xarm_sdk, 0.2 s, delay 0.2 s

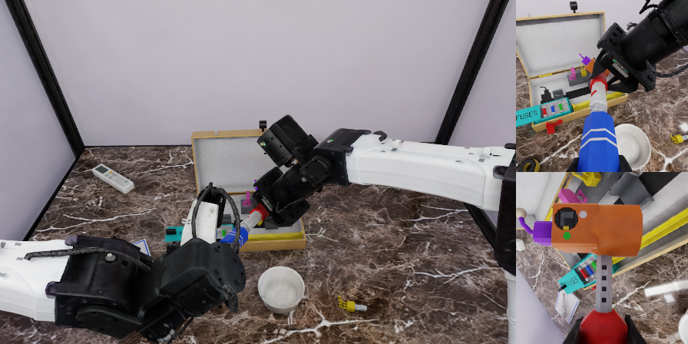R 322 -5 144, 32 44 -84, -55 -63 -55, 30. L 172 53 219, 83 -32 -46, -31 -94 10, 30. Camera -169 -1 663, 76 0 -65, 0 -100 -1
right.set_servo_cartesian([321.8, -5.1, 143.6, -146.7, 2.2, -39.3])
right.set_gripper_position(266)
left.set_servo_cartesian([172.2, 52.6, 218.7, 168.2, -61.8, -7.9])
left.set_gripper_position(265)

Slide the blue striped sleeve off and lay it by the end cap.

right.set_servo_cartesian([322.5, -4.6, 143.8, -146.6, 2.2, -40.1])
right.set_gripper_position(155)
left.set_servo_cartesian([155.3, 61.4, 232.2, 168.2, -62.4, -8.3])
left.set_gripper_position(210)
